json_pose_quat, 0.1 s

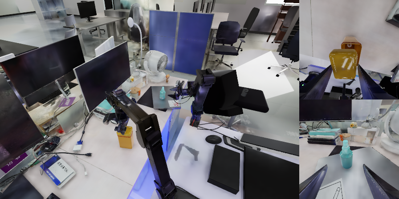R 256 -428 97, 96 18 -21, 18 -98 -1, 87. L 338 134 168, 0 -1 -100, 35 -94 1, 59. Camera -49 594 825, 35 -71 -61, -90 -44 0
{"right": {"position": [0.256, -0.428, 0.097], "rotation": [0.061, -0.777, -0.065, -0.624], "gripper": 0.087}, "left": {"position": [0.338, 0.134, 0.168], "rotation": [0.006, 0.984, 0.179, -0.001], "gripper": 0.059}}

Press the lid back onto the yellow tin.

{"right": {"gripper": 0.088}, "left": {"position": [0.348, 0.118, 0.164], "rotation": [0.008, 0.988, 0.157, -0.004], "gripper": 0.018}}
